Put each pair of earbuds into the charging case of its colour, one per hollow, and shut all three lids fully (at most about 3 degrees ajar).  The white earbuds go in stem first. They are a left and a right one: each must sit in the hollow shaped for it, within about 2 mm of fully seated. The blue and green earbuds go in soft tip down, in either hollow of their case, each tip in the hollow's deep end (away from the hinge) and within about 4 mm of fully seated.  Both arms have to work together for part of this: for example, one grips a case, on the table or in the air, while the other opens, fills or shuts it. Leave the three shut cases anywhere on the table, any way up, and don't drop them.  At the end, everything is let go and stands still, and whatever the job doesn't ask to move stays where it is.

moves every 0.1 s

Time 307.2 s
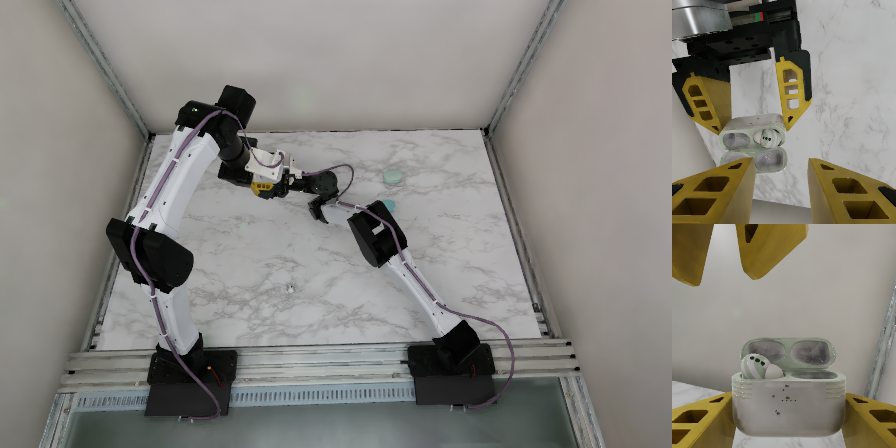C560 R449694400407463492501476597058 L453681385507596526478527406029

L530495467497513501500
L531498465497514501500
L522494472499511500500
L520492472500510499500
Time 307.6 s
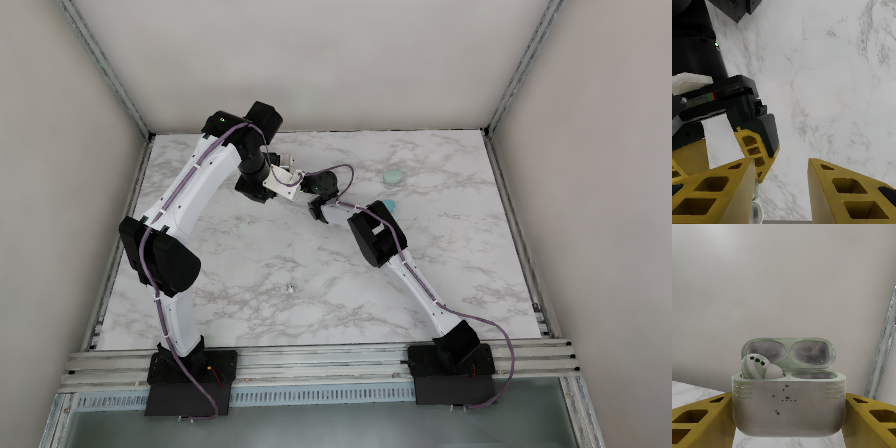C560 R449694400407463492501476597058 L463686377506598517464518408029

L519493470501511499500
L522496465501513499500
L521490474503511498500
L520492477504510497500
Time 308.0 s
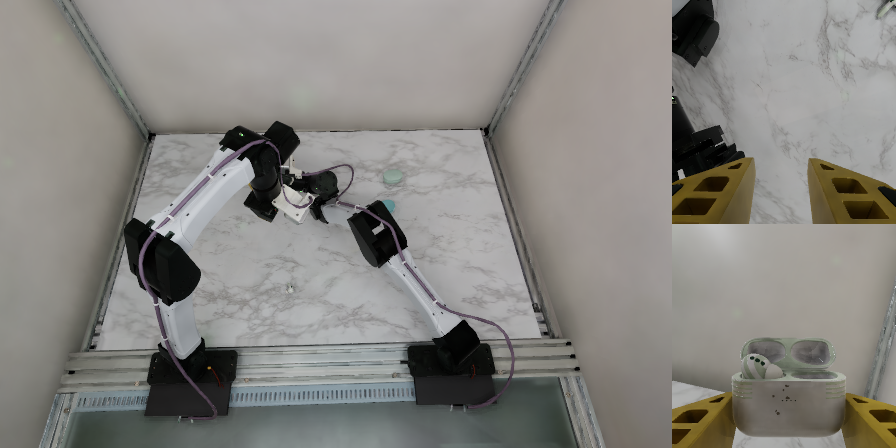C560 R449694400407463492501476597058 L468691367503599510453510412029

L518497477504510497500
L519504471503512498500
L518496479504510496500
R507495503 L517497481505509495500
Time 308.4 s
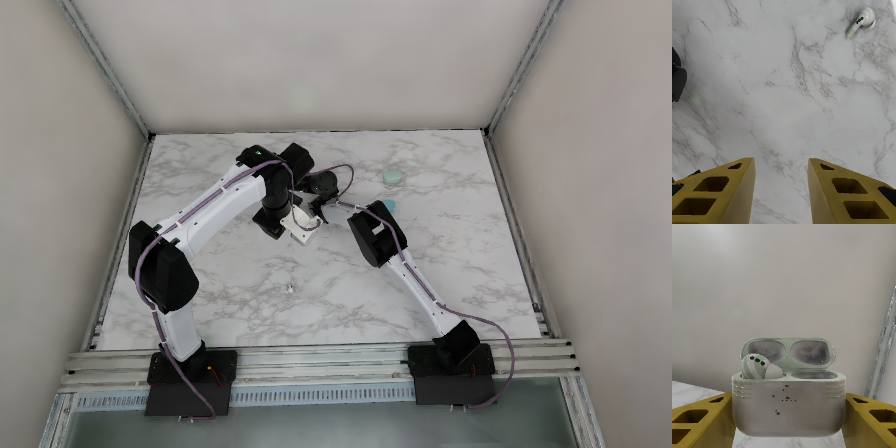C560 R449694400407463492501476597058 L472698359499600506444504417029

R514489508499500499490 L515501480505509495500
R519484510498501498490 L514508474503510496500
R518484508 L515500481504509495500
R525474509 L514501483504508494500
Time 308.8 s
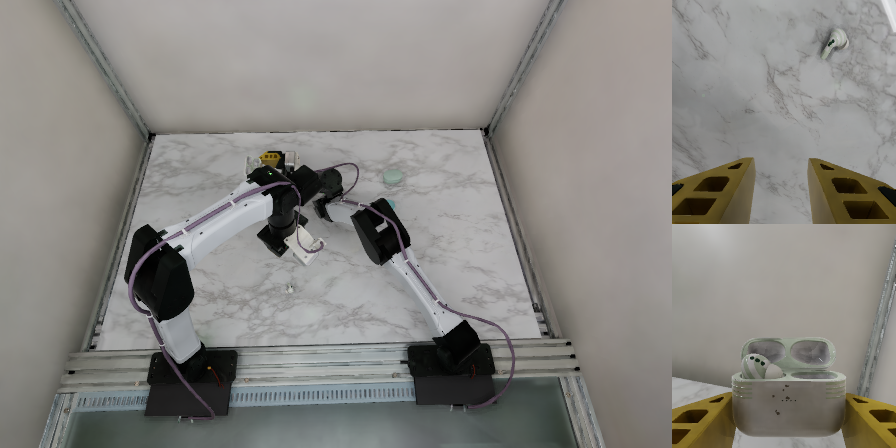C560 R453695403406465495502479598058 L473706351496600503437500423029

R529462509499500499490 L511504482504508494500
R534456509499501499490 L510510475503510495500
R529460505 L512504481504509495500
R530461504499500499490 L511505483504508494500
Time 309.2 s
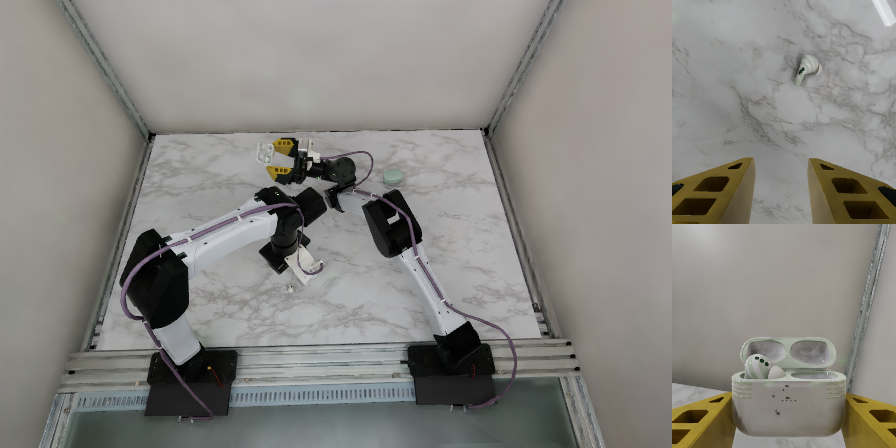C560 R462687408406466498505480598058 L474713342494600500430496429029

R531466502498500498490 L509507484504508494500
R534468501497500498490 L505511480503508495500
R529470500 L508506485504507494500
R527469499499500499490 L509505492505505493500
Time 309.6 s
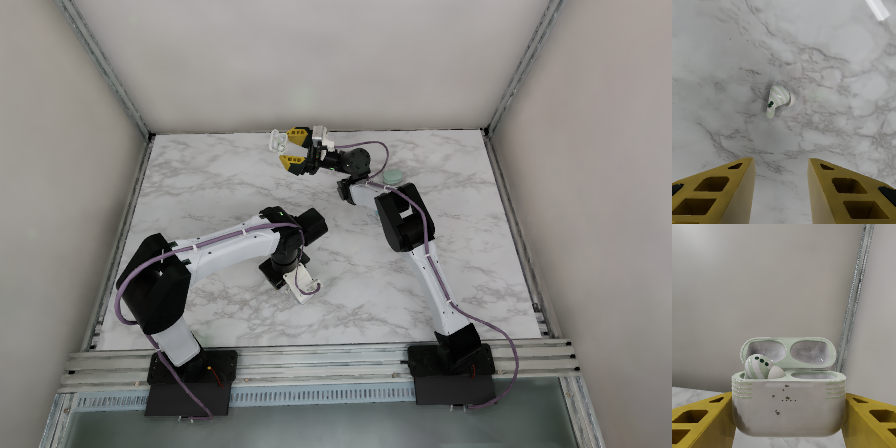C560 R471681412406467502508483598058 L472721335491600498426492434029

R523473496498499499490 L510504497505504492500
R520477493498499498490 L510503499505503493500
R518477493 L510501500504503493500
R517479494 L511499500504503493500
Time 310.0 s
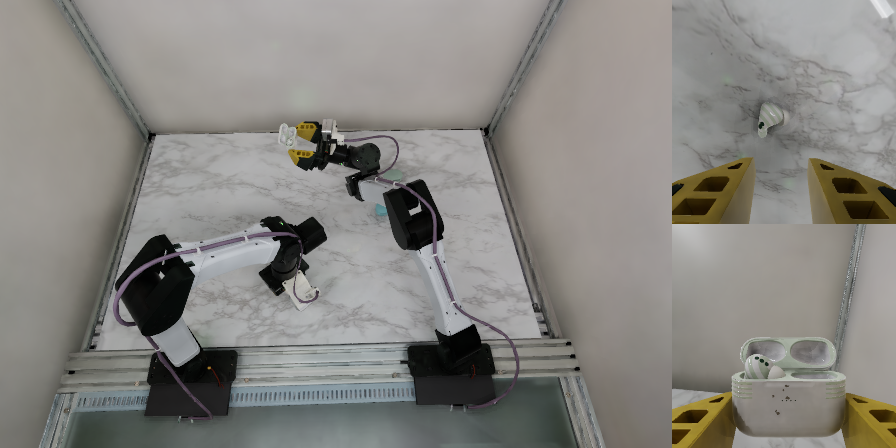C560 R477677412405468503508485598058 L471726334492600499424493435029

R514480494499499499490 L510498500504503493500
R513483493 L510497500503502494500
R512483493 L510497500503502494500
R511482493 L510496500503502494500
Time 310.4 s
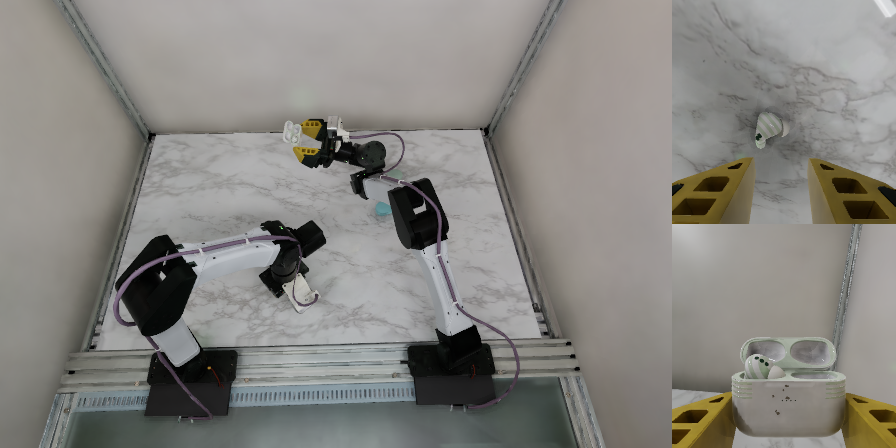C560 R480675413405469504509486599058 L471729333492600500423494436029

R512482494 L509498499503502495500
R510483493500499499490 L509496499503502495500
R508484493 L510494501503502495500
R505485492 L509492501502502495500
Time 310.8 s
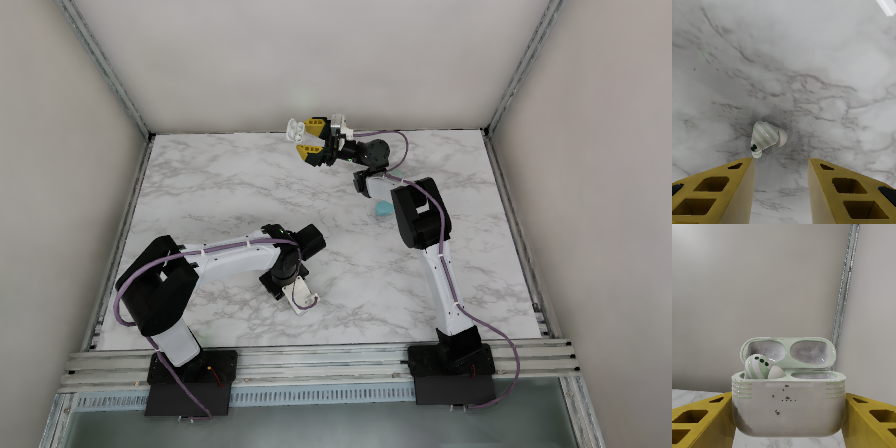C560 R482674413405469504509486599058 L471730333493600501423495437029

R504486493 L509491501502501495500
R504488493 L509491501502501495500
R504488493 L509491501502501495500
R503488495 L508491501502501495500
